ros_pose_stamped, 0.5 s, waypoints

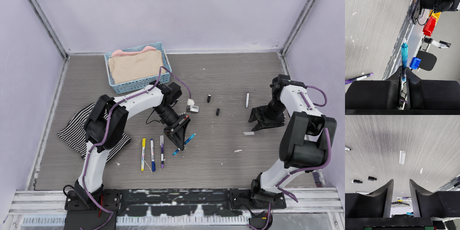R 276 -324 83, 0 6 -100, -99 -14 -1, 37. L 176 -30 117, -61 -61 -51, -35 -37 86, 8. Camera -159 -9 949, 49 1 -87, 0 -100 -2
right_pose: {position: {x: 0.2763, y: -0.3244, z: 0.0830}, orientation: {x: -0.756, y: 0.654, z: 0.018, w: 0.023}}
right_gripper: {position: 0.0374}
left_pose: {position: {x: 0.1763, y: -0.0296, z: 0.1165}, orientation: {x: 0.805, y: -0.326, z: -0.191, w: 0.457}}
left_gripper: {position: 0.0084}

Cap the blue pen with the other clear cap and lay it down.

right_pose: {position: {x: 0.2664, y: -0.3444, z: 0.0527}, orientation: {x: -0.721, y: 0.693, z: 0.005, w: -0.002}}
right_gripper: {position: 0.0382}
left_pose: {position: {x: 0.1757, y: -0.0301, z: 0.1174}, orientation: {x: 0.804, y: -0.326, z: -0.192, w: 0.459}}
left_gripper: {position: 0.0000}
